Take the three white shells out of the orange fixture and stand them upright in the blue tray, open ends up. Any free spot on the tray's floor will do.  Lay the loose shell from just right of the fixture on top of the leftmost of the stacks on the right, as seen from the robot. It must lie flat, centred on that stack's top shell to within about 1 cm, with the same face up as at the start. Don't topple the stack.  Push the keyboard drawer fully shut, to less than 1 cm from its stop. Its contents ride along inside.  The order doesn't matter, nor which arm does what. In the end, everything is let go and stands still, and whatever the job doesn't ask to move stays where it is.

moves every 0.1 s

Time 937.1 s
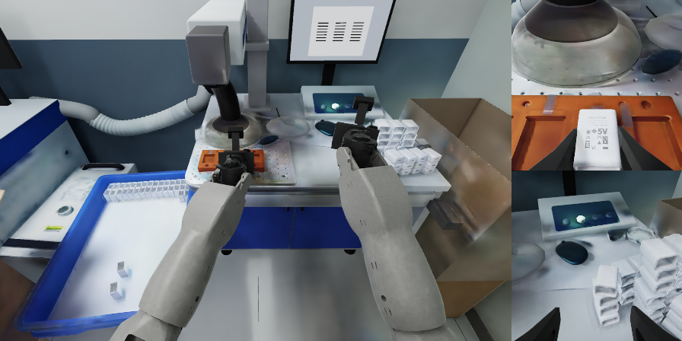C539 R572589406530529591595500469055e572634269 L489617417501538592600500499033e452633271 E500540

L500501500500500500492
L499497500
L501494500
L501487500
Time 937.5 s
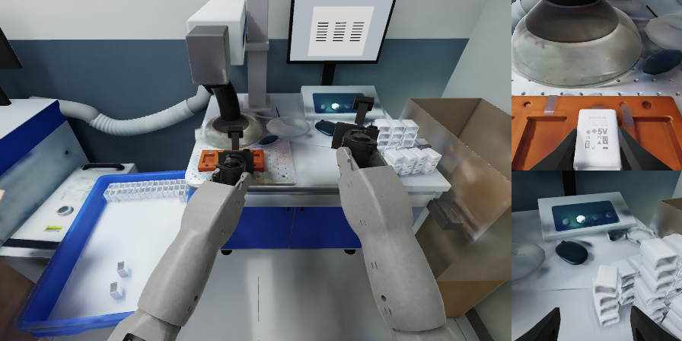C539 R572589406530529591595500469055e572634269 L489617417501539592600500498033e452632271 E500540

L500482500
L499475500
L499473501e492491511
L502483500e491493508
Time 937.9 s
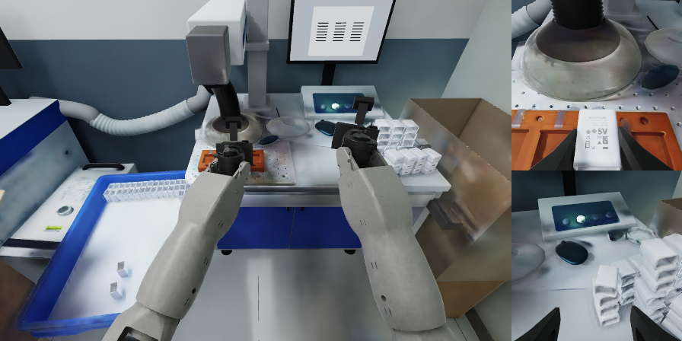C539 R572589406530529591595500469055e572634269 L489609417501538592600499499033e451630274 E500540

L503492500
L497499500
L499503499
L500502499
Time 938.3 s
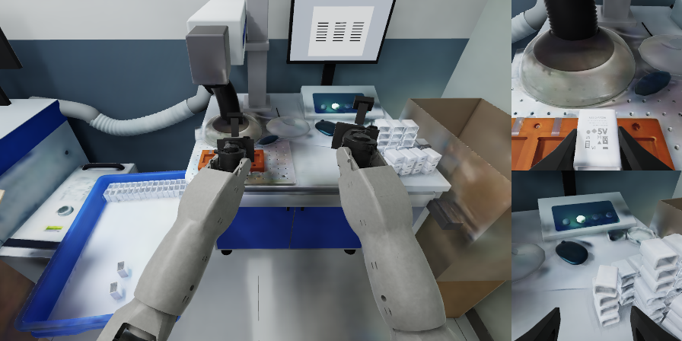C539 R572589406530529591595500469055e572634269 L489606417502538593600499498033e450629275 E500540

L500502499
hold
hold
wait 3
L493500497500502502490
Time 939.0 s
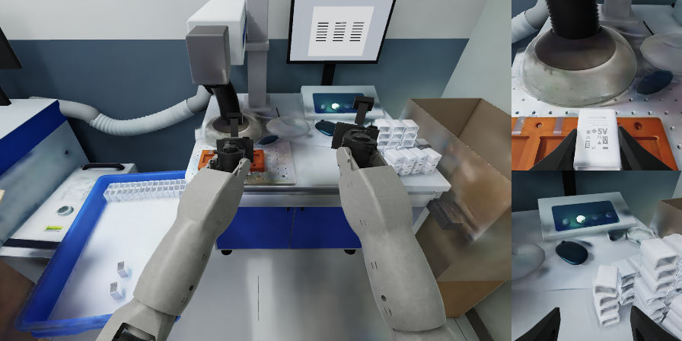C539 R572589406530529591595500469055e572634269 L489607417502538592600500498033e448629275 E500540

L485499494500504504490
L471498492501506507490
L462496491501506508490
L458496491500507509490e437483493
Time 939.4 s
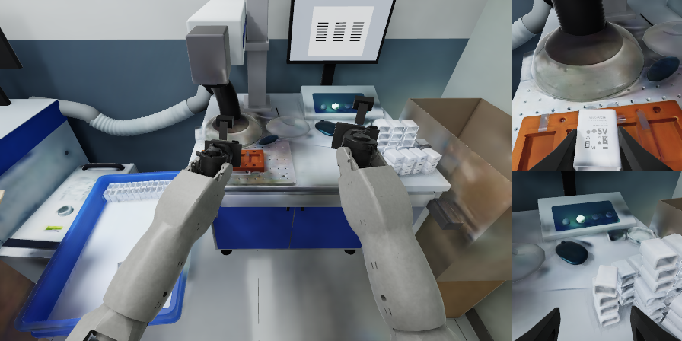C539 R572589406530529591595500469055e572634269 L480607414507538592599508489033e435627272 E500540

L459496491500507510490e435477493
L460496490499510511490e432472492
L453490491499511512490e431466492
L448489492497511513490e430459492
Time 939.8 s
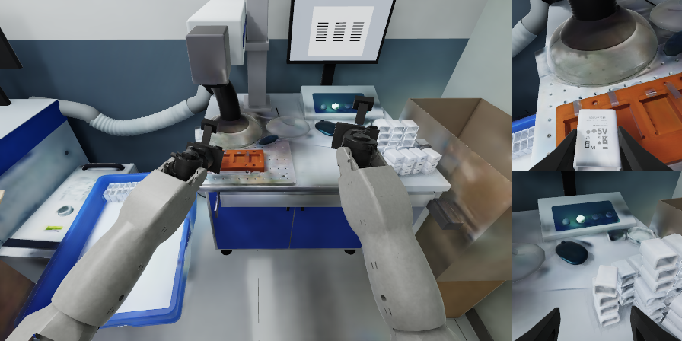C539 R572589406530529591595500469055e572634269 L469608410513542590596519478033e415620270 E500540

L445491492496512514490e431453491
L445495492494513514490e433448491
L444498491492514515490e437444491
L443502491490513515490e443442492
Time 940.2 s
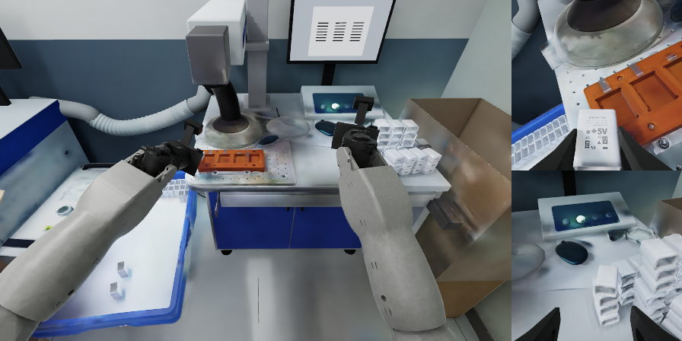C539 R572589406530529591595500469055e572634269 L457609407521551584588528461033e397606268 E500540

L440504492488513516490e450442494
L440508493487511516490e459446495
L443509494488509515490e468453497
L452509496489507512490e479464500
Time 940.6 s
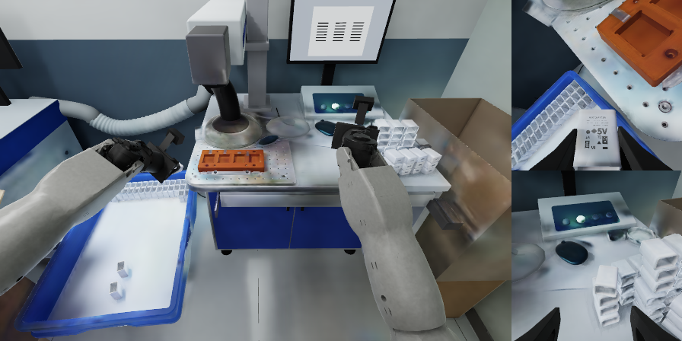C539 R572589406530529591595500469055e572634269 L438617402522569569574535442033e383590266 E500540

L463510497490506510490
L474514496491505508490
L479518494491505507490
L478520494491505507490
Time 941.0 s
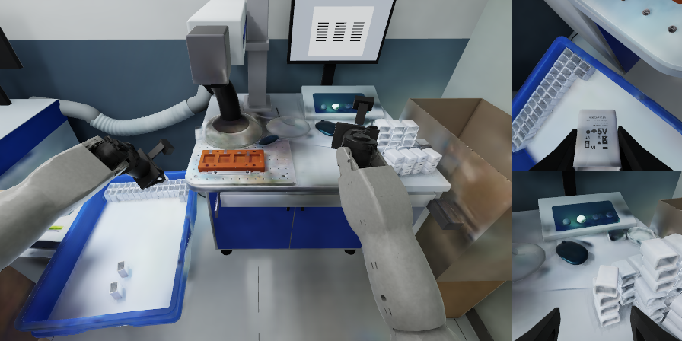C539 R572589406530529591595500469055e572634269 L428627399518582555564532431033e380583267 E500540

L477521494491505508490
L477520494492504507490
L479520495492503507490
L481522493492503507490
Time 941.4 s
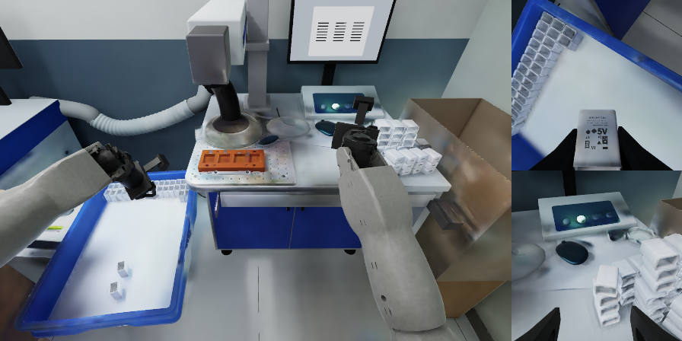C539 R572589406530529591595500469055e572634269 L419638394511590542557529423033e380580269 E500540

L482524493491504507490
L483524493491504506490
L485524494492503506490
L487524493492503506490
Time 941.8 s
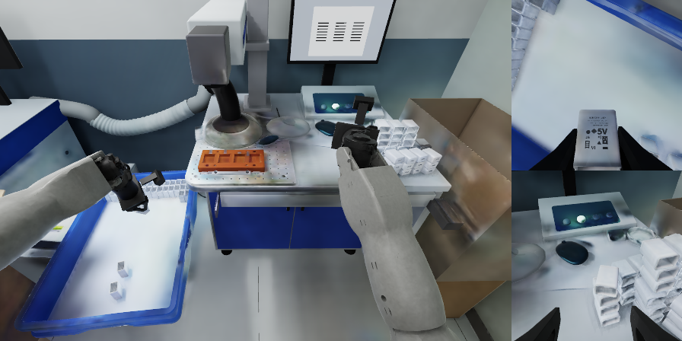C539 R572589406530529591595500469055e572634269 L411650389504596528551522417033e381580271 E500540

L487526492492504507490
L487526493492504507490
L487526493492504506490
L488526493492503507490
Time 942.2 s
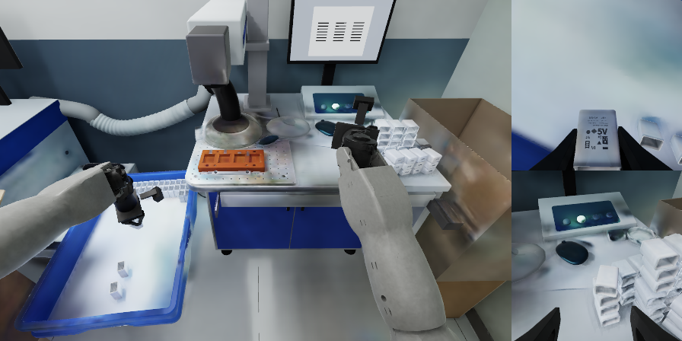C539 R572589406530529591595500469055e572634269 L404663385495599516545516412033e384581274 E500540

L488527492492503507490
L489527492492504507490
L490528492491504508490
L490526494491504509490
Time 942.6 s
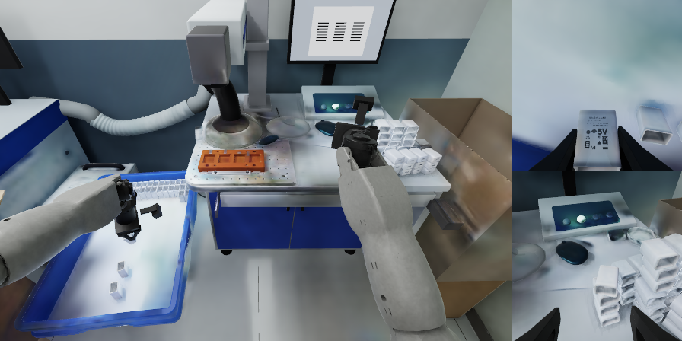C539 R572589406530529591595500469055e572634269 L398675379483599503540509409033e389583277 E500540

L493524495492505508490
L500512500496503504490
L501507501497502503490
L498506501497502504490
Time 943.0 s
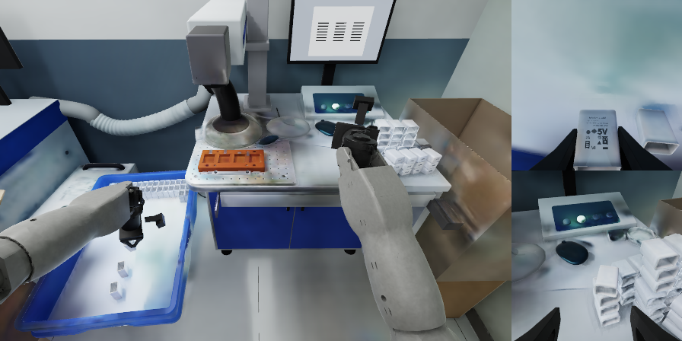C539 R572589406530529591595500469055e572634269 L397682378476597496536505407033e394586281 E500540

L495509500496503505490
L498510499495503504490
L500509500495503505490
L502508502495504506490e517511509
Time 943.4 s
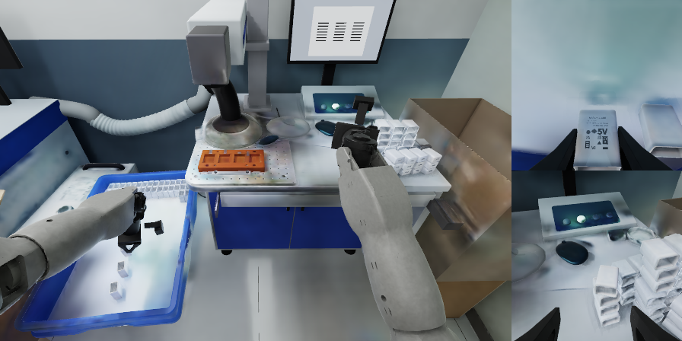C539 R572589406530529591595500469055e572634269 L393686376468594490533501406033e398588284 E500540

L503503503497503504490e512509505
L504506502499502501490
L503510498498502501490
L500510498498501502490
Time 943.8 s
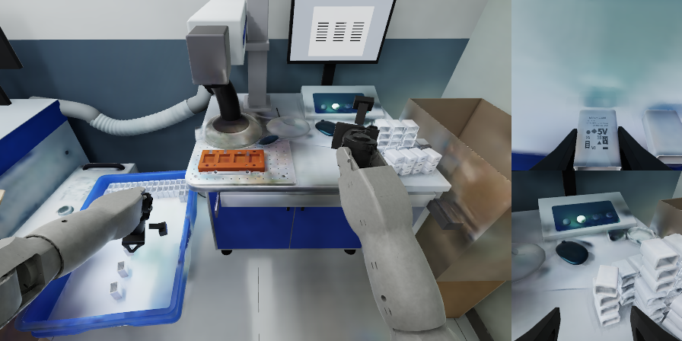C539 R572589406530529591595500469055e572634269 L394688377465593489530500405033e401590286 E500540

L500508500
L502507502
L504507501
L503505501
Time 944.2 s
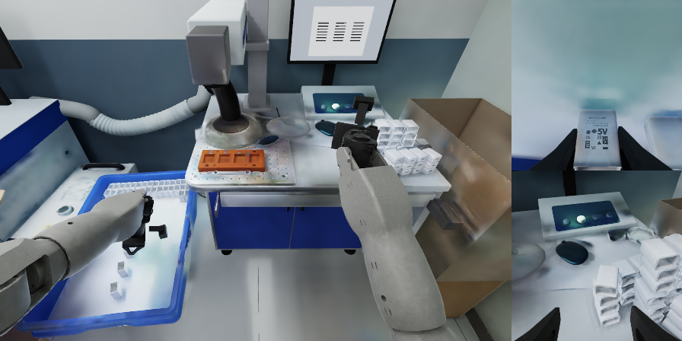C539 R572589406530529591595500469055e572634269 L394690376464592488531500405033e403592286 E500540

L502503500
hold
hold
hold
L501500501500501500528
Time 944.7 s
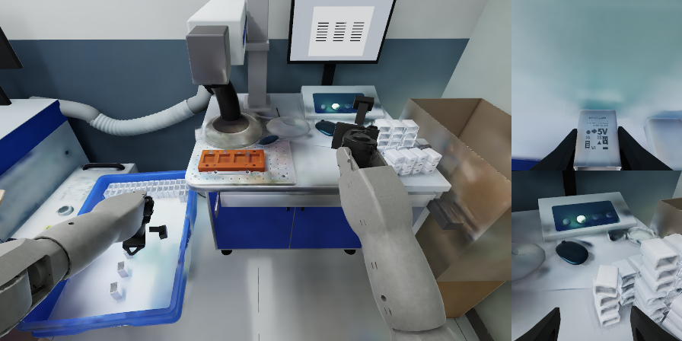C539 R572589406530529591595500469055e572634269 L394691376464592488530500405036e403592286 E500540

L501500501500501499528
L501499500500501499519
L500497500
L500491500
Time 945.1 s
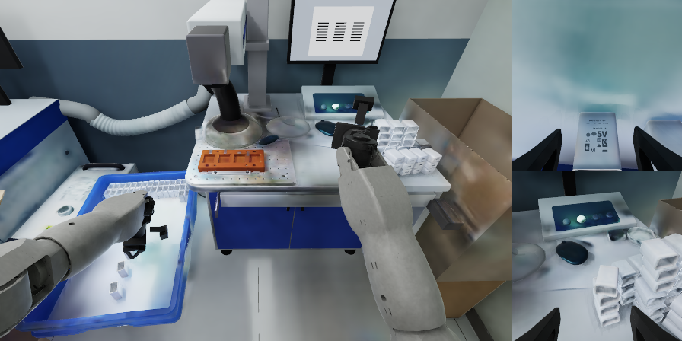C539 R572589406530529591595500469055e572634269 L395691376464593489529499404058e403591286 E500540

L501486501
L498478501
L497469503
L500462503503495495500
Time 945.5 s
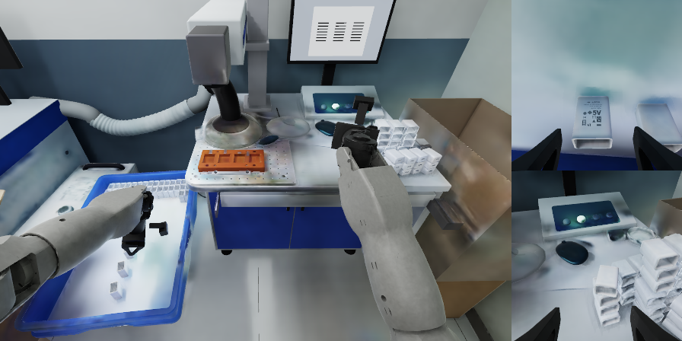C539 R572589406530529591595500469055e572634269 L396684376466593488529499404058e399588285 E500540

L502457503505491490500e477487486
L501459501505490489500e478490484
L498466498504491491500
L501478495502493493500
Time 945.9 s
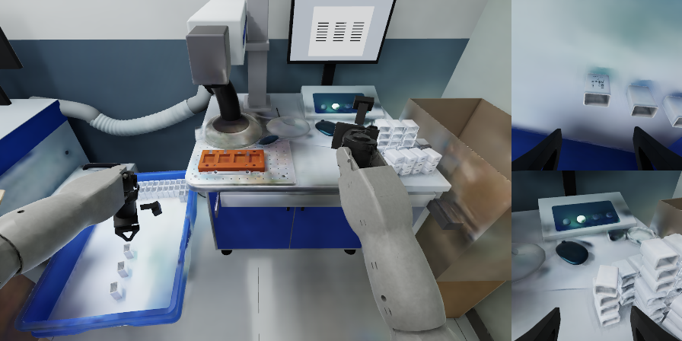C539 R572589406530529591595500469055e572634269 L397668377481598492541500409058e391583280 E500540

L504482497501495495500
L503489499501498498500
L503495500
L501497500
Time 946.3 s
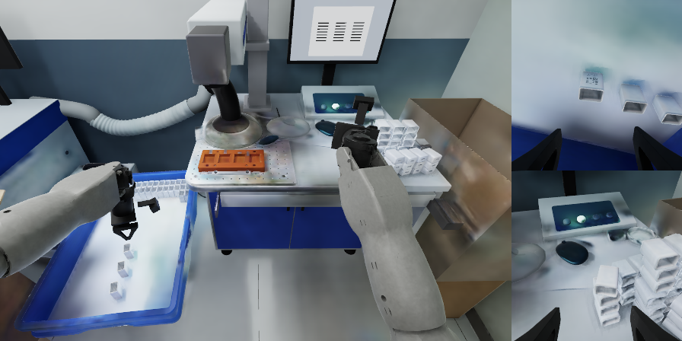C539 R572589406530529591595500469055e572634269 L398665377484598492543499410058e389582278 E500540

L501497500
L501498500
L501498501
hold
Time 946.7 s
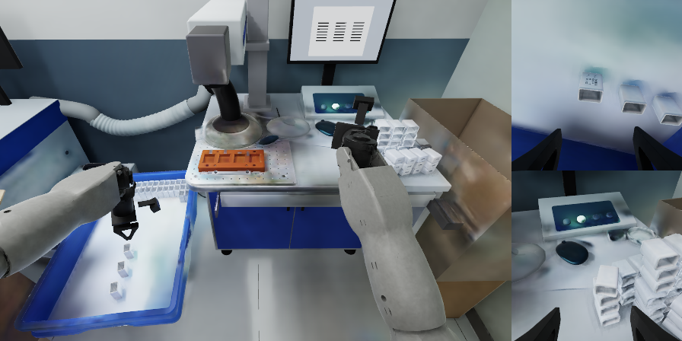C539 R572589406530529591595500469055e572634269 L399665377484598492543499410058e389582278 E500540

hold
hold
hold
hold
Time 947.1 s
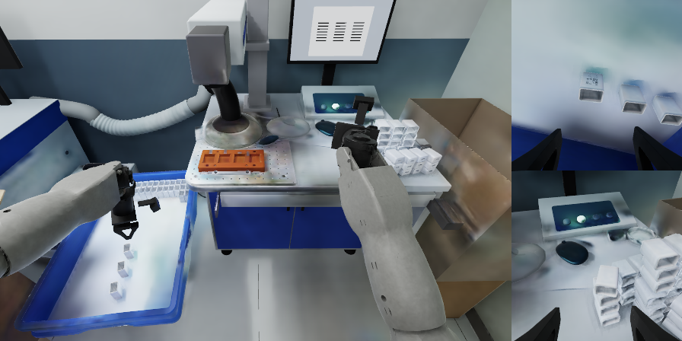C539 R572589406530529591595500469055e572634269 L399665377484598492543500410058e389582278 E500540

hold
hold
hold
hold
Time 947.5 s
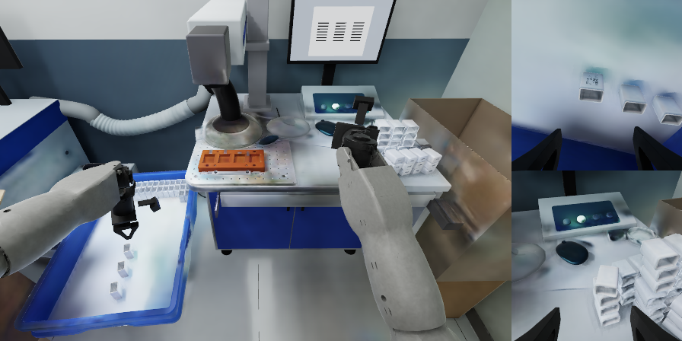C539 R572589406530529591595500469055e572634269 L399665377484598492543500410058e389582278 E500540

hold
hold
hold
hold
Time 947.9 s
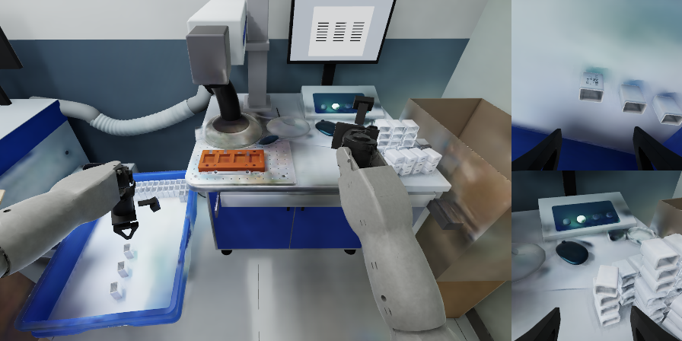C539 R572589406530529591595500469055e572634269 L399665377484598492543500410058e389582278 E500540

done
